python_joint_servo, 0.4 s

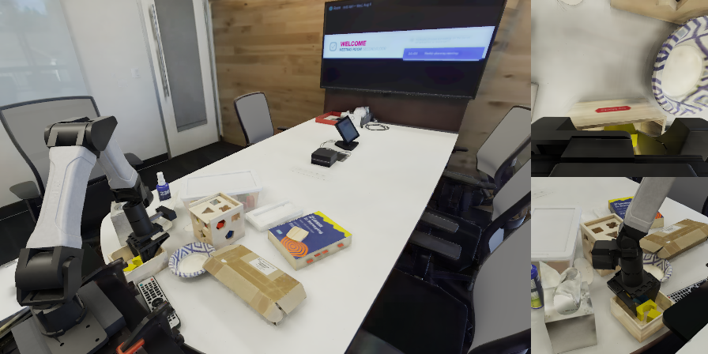R joints 43 138 70 -26 9 46, 228 219 29, 6 -16 -98, -5 -99 16, 61. Camera -10 -493 640, 70 56 -45, 62 -79 -2
arm.servo_j([0.753, 2.400, 1.215, -0.449, 0.159, 0.806])
arm.gripper.move(0.061)

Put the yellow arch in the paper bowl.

arm.servo_j([0.741, 2.307, 1.251, -0.598, 0.155, 0.791])
arm.gripper.move(0.040)
